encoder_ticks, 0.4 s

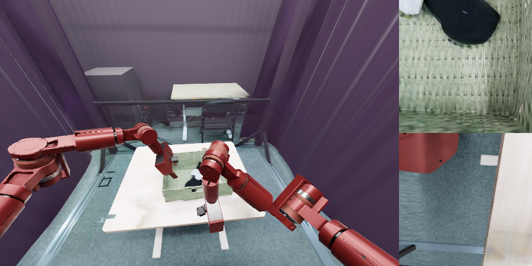R joints 160 -106 -138 -74 48 130 -31, 308 -53 174, 1 -8 -100, 99 14 0, 74. L joints -3 80 17 -66 -111 58 33, 537 125 172, 6 -36 -93, -99 -14 -1, 74. Base. Head 0 36. Camera 74 -2 741, 81 0 -58, 0 -100 0
3864,846,483,1205,2591,3524,1697,74,2013,2954,2238,1299,784,2704,2421,74,0,0,2048,2048,2453

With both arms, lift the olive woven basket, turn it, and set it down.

3864,846,483,1205,2591,3524,1697,74,2013,2954,2238,1299,784,2704,2421,74,20,1,2047,2048,2452
